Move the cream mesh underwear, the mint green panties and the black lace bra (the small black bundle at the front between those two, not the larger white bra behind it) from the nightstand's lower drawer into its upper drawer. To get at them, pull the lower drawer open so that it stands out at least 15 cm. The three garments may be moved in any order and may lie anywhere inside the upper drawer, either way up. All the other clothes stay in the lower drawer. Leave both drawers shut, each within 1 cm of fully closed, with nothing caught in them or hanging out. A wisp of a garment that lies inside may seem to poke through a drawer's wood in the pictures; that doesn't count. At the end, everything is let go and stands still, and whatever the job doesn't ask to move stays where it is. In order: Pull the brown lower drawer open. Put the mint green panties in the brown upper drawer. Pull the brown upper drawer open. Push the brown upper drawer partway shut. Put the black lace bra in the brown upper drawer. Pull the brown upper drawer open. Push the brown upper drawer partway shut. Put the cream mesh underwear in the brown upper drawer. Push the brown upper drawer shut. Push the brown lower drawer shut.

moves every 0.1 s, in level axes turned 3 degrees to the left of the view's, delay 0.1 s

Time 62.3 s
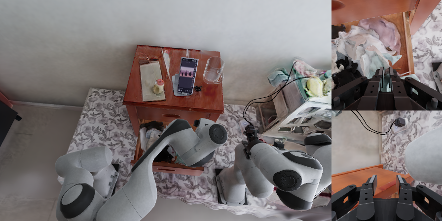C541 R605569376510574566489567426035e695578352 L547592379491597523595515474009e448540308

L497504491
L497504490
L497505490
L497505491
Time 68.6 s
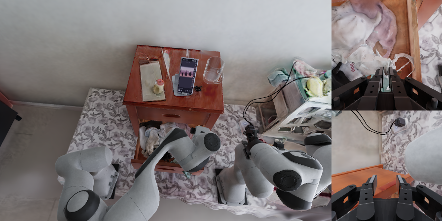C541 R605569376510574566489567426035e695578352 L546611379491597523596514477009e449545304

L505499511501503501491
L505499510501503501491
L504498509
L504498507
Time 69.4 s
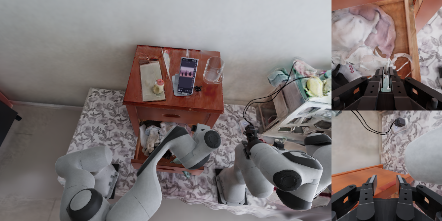C541 R605569376510574566489567426035e695578352 L548611382491597523596515474009e451545305

hold
hold
hold
hold
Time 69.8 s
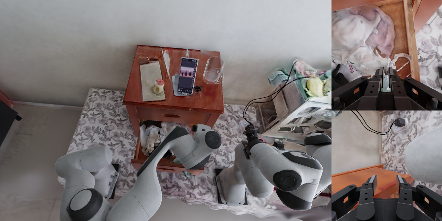C541 R605569376510574566489567426035e695578352 L548611382491597524595515474009e451545305

hold
hold
hold
hold
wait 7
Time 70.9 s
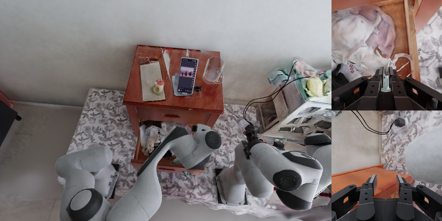C541 R605569376510574566489567426035e695578352 L548611382491597524595516475009e451545305

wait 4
L502501503
L503502505
L504503506
L506505508
L507506510
L508506510
L509508510
L509509510
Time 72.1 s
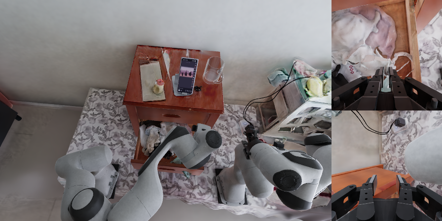C541 R605569376510574566489567426035e695578352 L548612383490597524596516475009e452546305

L509508509
L508509509
L508511509
L508511509
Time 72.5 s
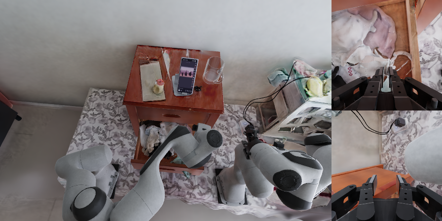C541 R605569376510574566489567426035e695578352 L548613384489597524595517476009e453546306

L508509508
L507508508
L506508508
L506507507
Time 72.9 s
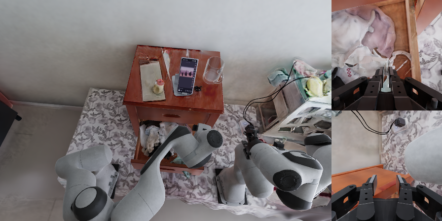C541 R605569376510574566489567426035e695578352 L548614384488596524595517476009e454546306

L506507507
L505507507
L504505506
L501503504
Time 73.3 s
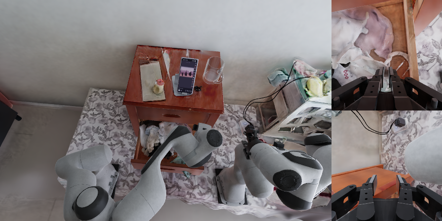C541 R605569376510574566489567426035e695578352 L550615385490597524596516475009e454546306

L499501502
hold
hold
hold
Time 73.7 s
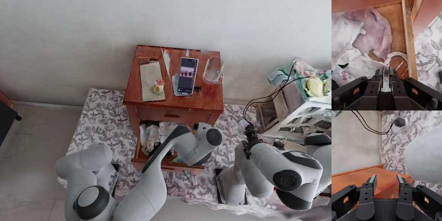C541 R605569376510574566489567426035e695578352 L550616386491597523596515475009e455546307

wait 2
L498500499500500500531
L499500499500500500531
L499500499500500500529
L501498497500500499519
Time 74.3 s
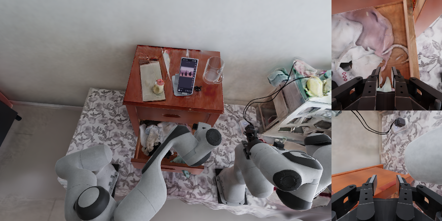C541 R605569376510574566489567426035e695578352 L550616387490597524595516475025e455547306

L503497496500500499510
L503497496
L503497496
L502497498
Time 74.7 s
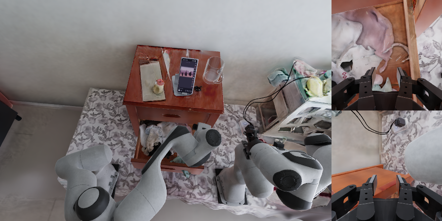C541 R605569376510574566489567426035e695578352 L550617386490596524595516474040e455547306

L502497499
L501497499
L501498499
L501499499
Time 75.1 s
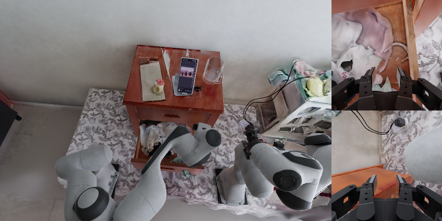C541 R605569376510574566489567426035e695578352 L550616386491597524595516474040e455547306

L500487498
L499475497
L496463492498500500505
L491455486497500502505
